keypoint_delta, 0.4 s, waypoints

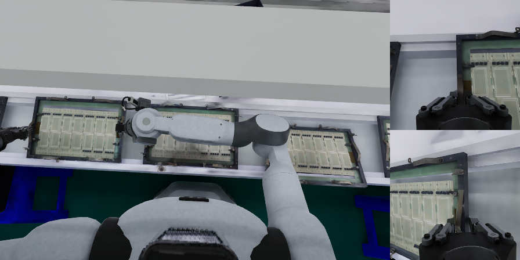R -290 953 240, -51 85 15, 85 52 -1, 26. L -640 949 251, 3 88 47, 100 0 -5, 11. Camera 1022, 0 97 25, 100 0 0

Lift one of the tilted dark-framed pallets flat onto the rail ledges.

R502508502523515489480488489 L504504505488506486511506485
